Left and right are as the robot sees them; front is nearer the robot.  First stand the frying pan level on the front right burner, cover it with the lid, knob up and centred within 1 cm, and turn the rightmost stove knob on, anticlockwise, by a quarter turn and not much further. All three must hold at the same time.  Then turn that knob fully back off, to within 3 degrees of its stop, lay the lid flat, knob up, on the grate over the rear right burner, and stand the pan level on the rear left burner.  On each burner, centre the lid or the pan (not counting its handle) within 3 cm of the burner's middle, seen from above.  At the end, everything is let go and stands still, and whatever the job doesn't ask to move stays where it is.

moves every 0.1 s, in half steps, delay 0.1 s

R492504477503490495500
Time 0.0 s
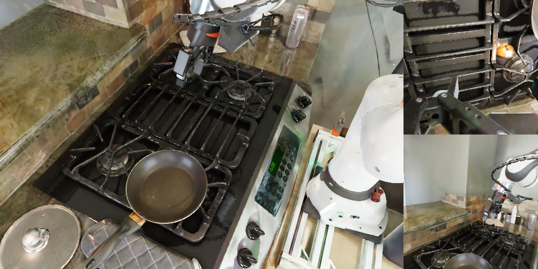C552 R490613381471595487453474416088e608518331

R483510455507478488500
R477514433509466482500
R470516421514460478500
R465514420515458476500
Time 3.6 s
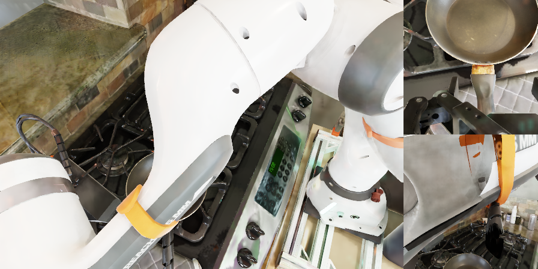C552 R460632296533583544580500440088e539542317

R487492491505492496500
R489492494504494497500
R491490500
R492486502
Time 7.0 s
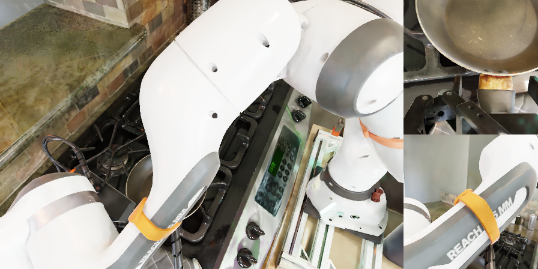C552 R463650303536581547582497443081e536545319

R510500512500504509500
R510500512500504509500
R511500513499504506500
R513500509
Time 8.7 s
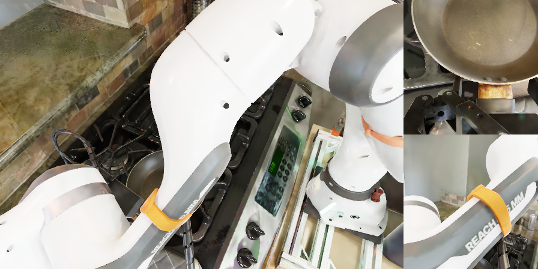C552 R464650305534582546581500441081e539542320

hold
hold
hold
hold
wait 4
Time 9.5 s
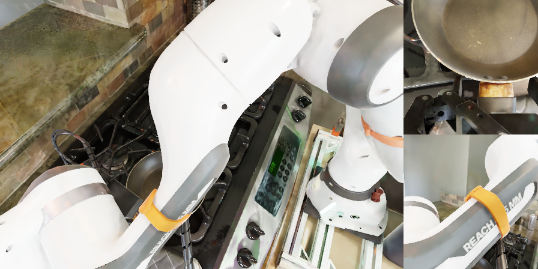C552 R464650304534582546581500441081e538542320

hold
hold
R502498501501498498460
R502498501501500498460
R502498501503500499460
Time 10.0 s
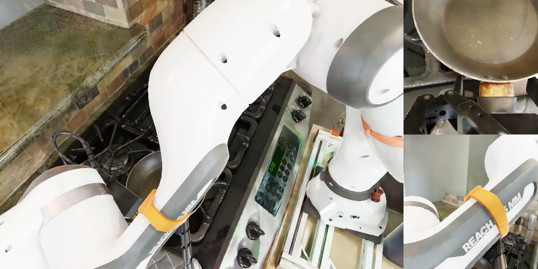C552 R464650305534582546581500441073e538542320

R500500500503500499460
R500500500502500501460
R500500500502500501460
R500500500502500501460
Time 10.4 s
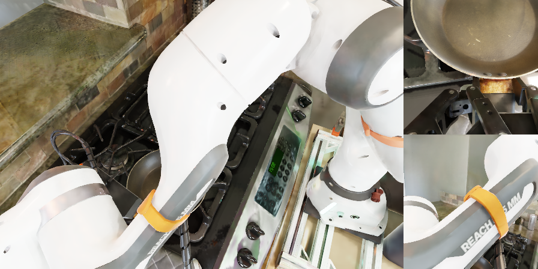C552 R464650305534582546581499441041e538542320

R500500500502500501460
R500500500502500501460
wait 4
R499486502
R499470502
R499448502
R498428504
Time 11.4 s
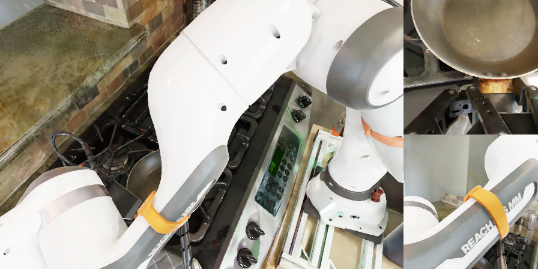C552 R464649304534582546581499441041e538542320

R500412504
R504402505
R507420504
R510442503
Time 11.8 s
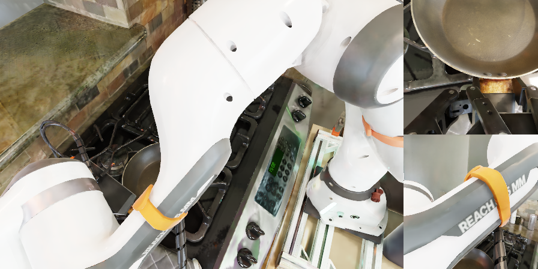C552 R463641304534581547580501440041e540541320

R511464501
R512476502496498495490
R512480502496498495490
R511480501
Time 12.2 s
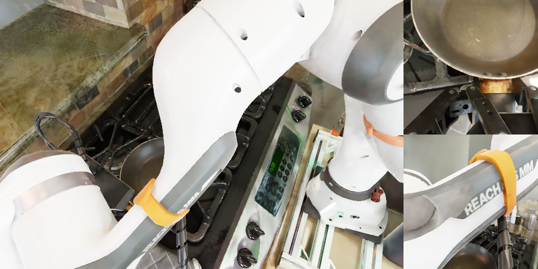C552 R463638304534581548581501441041e541540320

R505482503
R504488502
R503496504
R503502504
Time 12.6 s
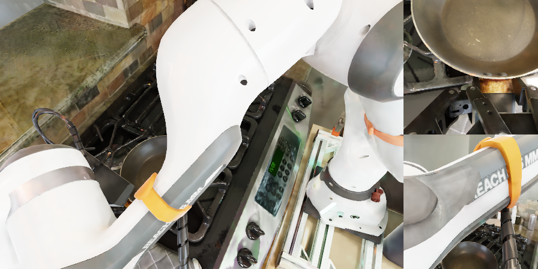C552 R464635304534582547581500441041e542539320

R503506504
R504506502
R502506501
R501504498
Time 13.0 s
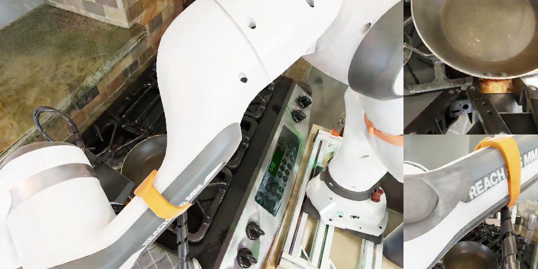C552 R464635305535581547581499441041e542538320

R499502497
R497502496
R497502496
R508502520
R519500544499504502490
R530500571
R540498587499506502490
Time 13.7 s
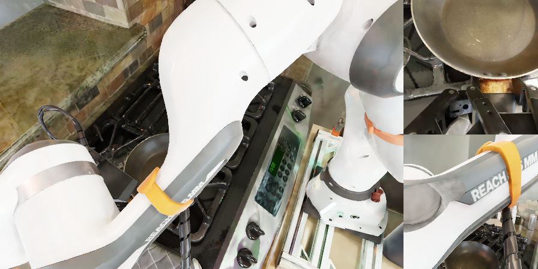C552 R466636307536581547580499440041e543537321

R545496594498506504490
R548496593498506504490
R551494592498506504490
R549494592499506502490
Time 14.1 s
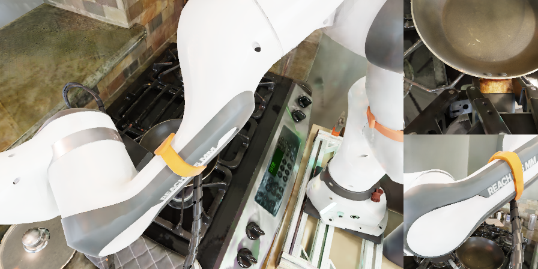C552 R471636321537581545578499437041e549532326

R550496590499506502490
R546496588498506504490
R546498588498506504490
R544496587498504504490
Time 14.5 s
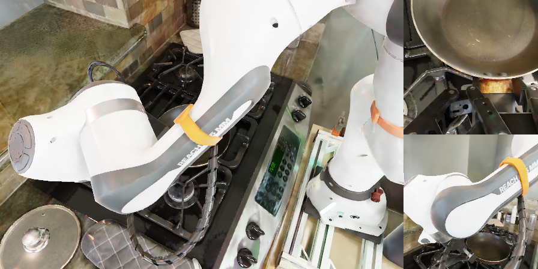C552 R478635335540581544575499434041e556528330

R544496587498504504490
R543494589500504504490
R541494590500504504490
R540494591500504504490
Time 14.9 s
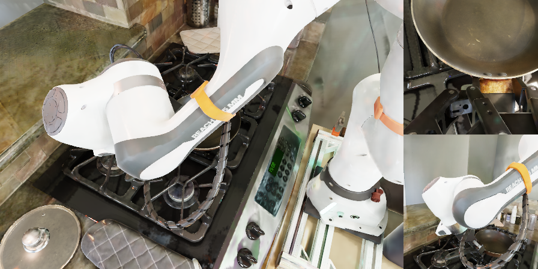C552 R485636348541581541572498431041e562524332

R539494593
R538492595503502504490
R537492597503502504490
R535492596503502504490
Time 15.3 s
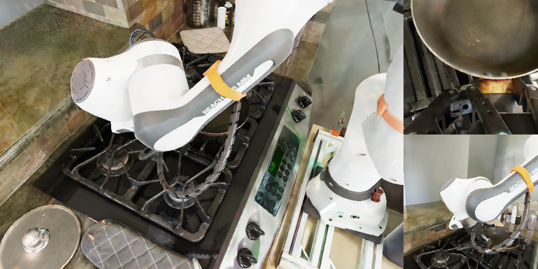C552 R492636360543582538569497428041e568522334

R534492597503502504490
R533492599
R533492599504500505490
R533492599504500505490
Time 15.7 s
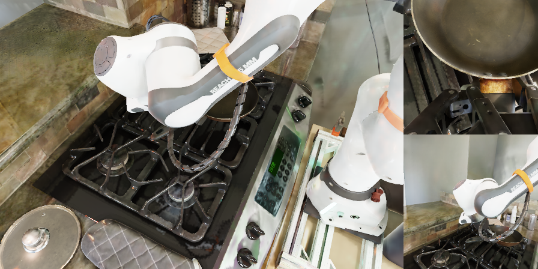C552 R499636374545582536566497425041e572521336

R534490597505502503490
R533490599
R532490598504500502490
R531492600504500502490
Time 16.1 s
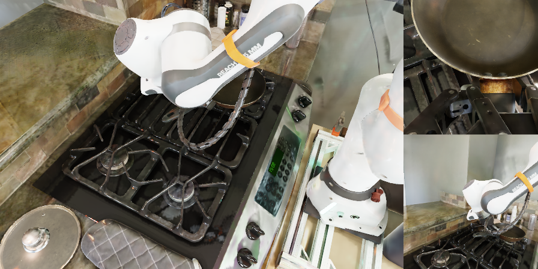C552 R505635387546582535563498422041e575520338

R531492600504502502490
R531492600
R531502600505500503490
R528510596505500503490
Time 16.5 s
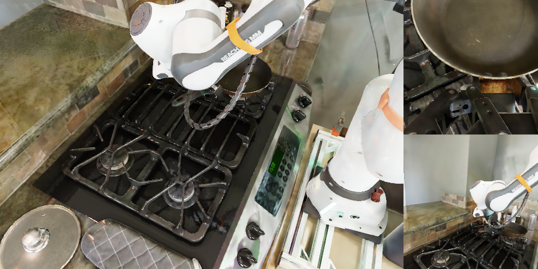C552 R511636400547582533560497420041e577520340

R517508570
R510524558
R501534546504496500490
R498542542504496500490
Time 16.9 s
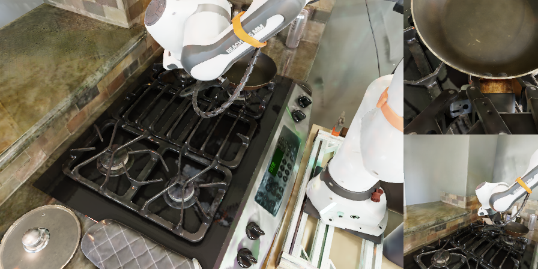C552 R516638409547583532558498419041e577520342

R495536538
R493534535505496498490
R489528530507496499490
R488526527506498501490
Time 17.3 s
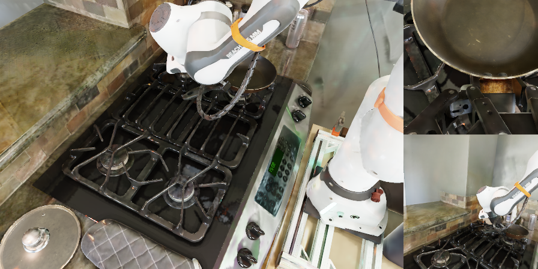C552 R518643411547583531559497419041e575521344

R487524525506498501490
R489522526506498501490
R489520526508498502490
R489520526509498500490
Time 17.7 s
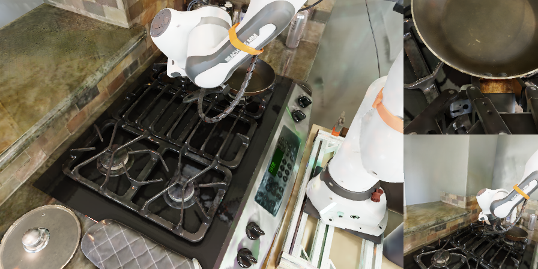C552 R518647411547583531559497419041e573521345

R490518524509500500490
R490512524509500500490
R488508523508500502490
R488504523506498501490
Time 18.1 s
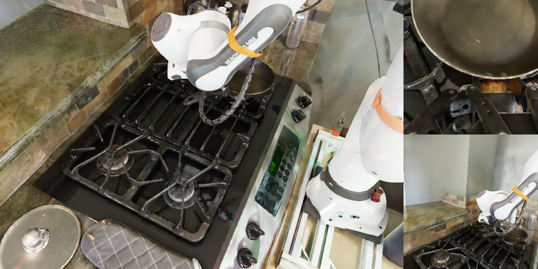C552 R518649412547582531559497419041e572522346

R488504523506498501490
R488504523506498501490
R488504523506498501490
R490504519506500501490
R490502515
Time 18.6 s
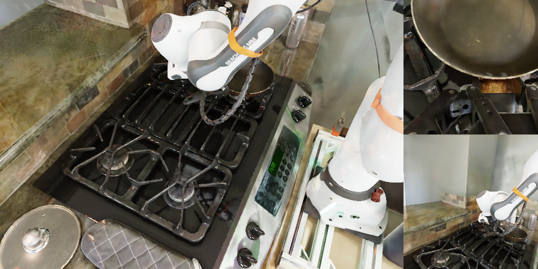C552 R517649413547582533559498420041e571522346

R491500509
R493498505
R495498502
hold
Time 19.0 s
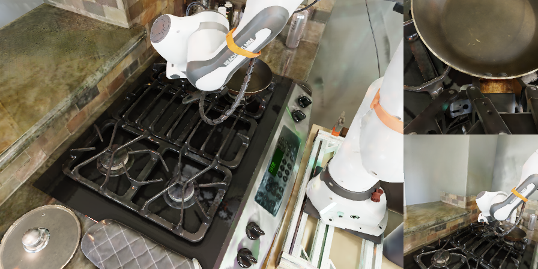C552 R516649415546582534559500419041e570522347

hold
hold
hold
R502498496500500500540
R502498496500500500540
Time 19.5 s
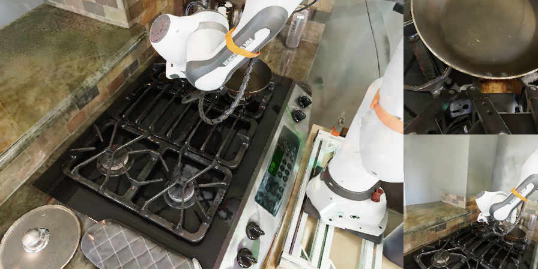C552 R516649415546582534559500419041e570522347

R489478487499500502540
R480458478497502501540
R470438466496502503530
R464424456494504503521
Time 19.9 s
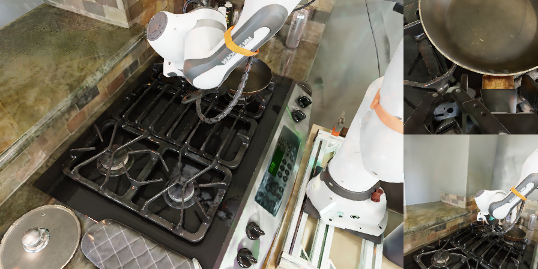C552 R514646415546582535560501420071e570522346

R460424447491504504512
R457426441488504505500
R453438434487504507500
R452448429486504506500
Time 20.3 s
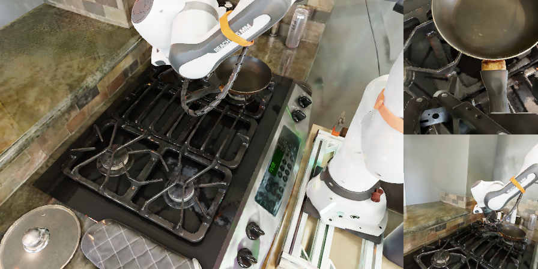C552 R506634410544583535557504418088e573521343

R448462423485506508500
R445472421485506508500
R442484417485508510500
R441494414487510511500
